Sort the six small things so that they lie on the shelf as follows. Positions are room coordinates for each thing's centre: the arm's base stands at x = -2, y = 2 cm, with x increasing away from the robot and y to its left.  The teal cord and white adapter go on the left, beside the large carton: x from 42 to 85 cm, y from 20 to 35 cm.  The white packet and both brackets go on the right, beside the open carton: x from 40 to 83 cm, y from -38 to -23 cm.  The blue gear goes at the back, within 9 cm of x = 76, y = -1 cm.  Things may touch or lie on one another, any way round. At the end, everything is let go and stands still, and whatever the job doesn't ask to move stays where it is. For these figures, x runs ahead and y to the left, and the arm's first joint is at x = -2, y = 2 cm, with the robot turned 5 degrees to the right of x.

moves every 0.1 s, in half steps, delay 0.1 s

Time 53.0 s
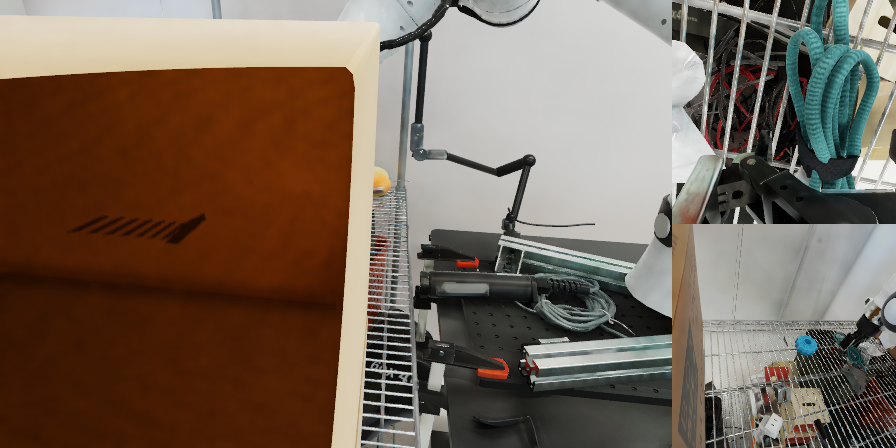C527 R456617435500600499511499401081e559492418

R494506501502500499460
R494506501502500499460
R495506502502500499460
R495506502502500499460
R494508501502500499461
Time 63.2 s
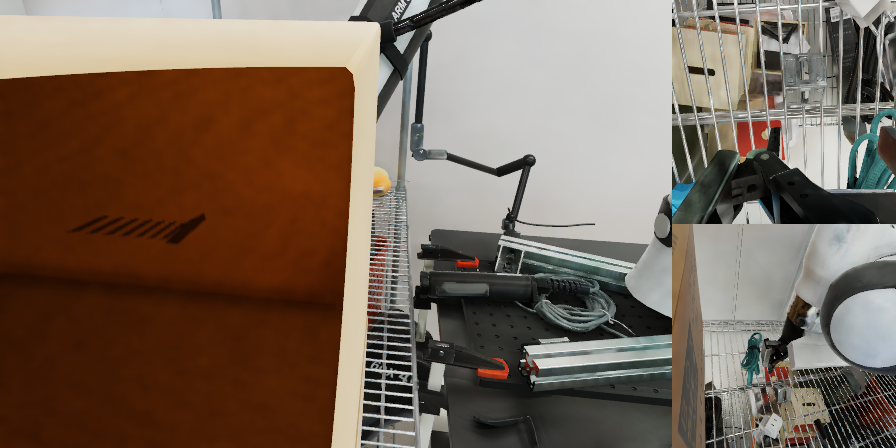C527 R468601353504600500483501401073e559469386

R525494513500492509500
R523494512500492509500
R523492512499494507500
R520492511501494506500
R512492508501496508500
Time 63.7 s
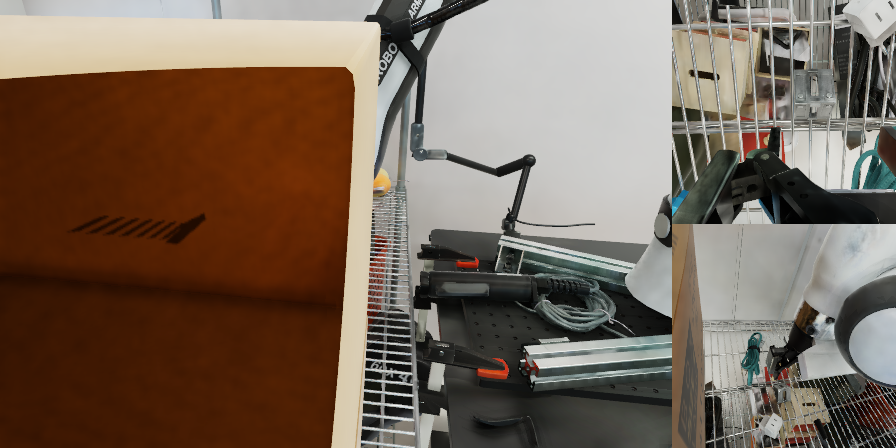C527 R472601355503600500487500401073e561466387

R507492506501496508500
R504494505500498509500
R502494504500498509500
R502494504499498507500
R502494505
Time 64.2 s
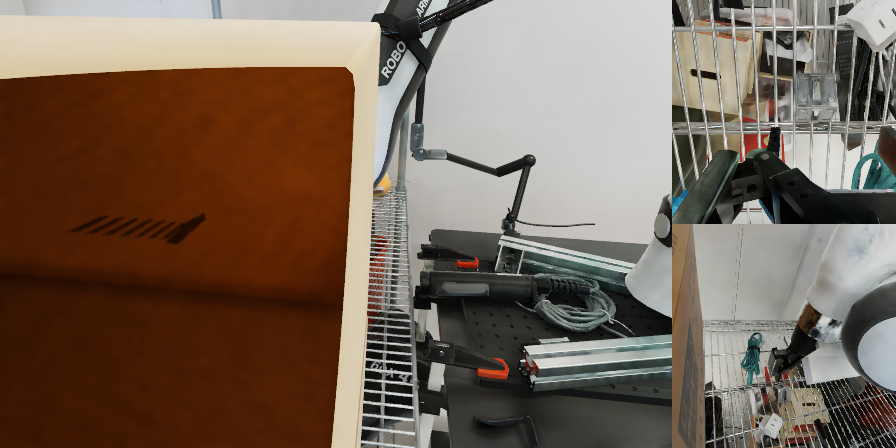C527 R473601355502600500489500401073e562465388

R503496503
hold
hold
hold
hold
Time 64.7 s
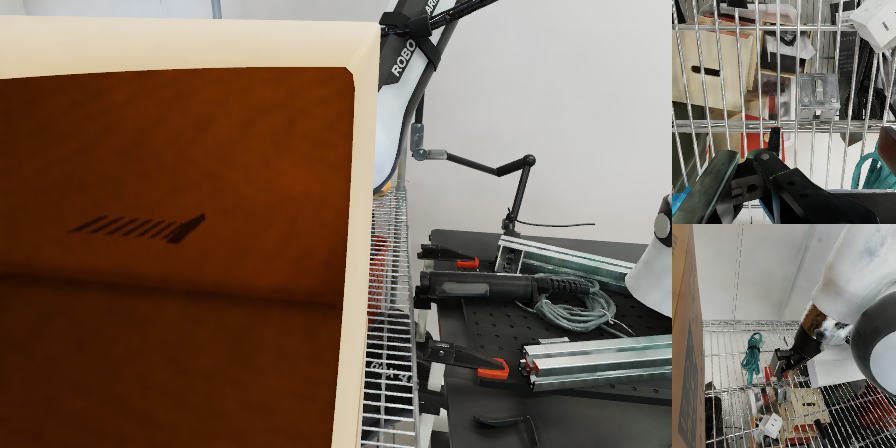C527 R474600356500600500490500401073e563463388

hold
hold
hold
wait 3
R495526498500502500500
R491550495
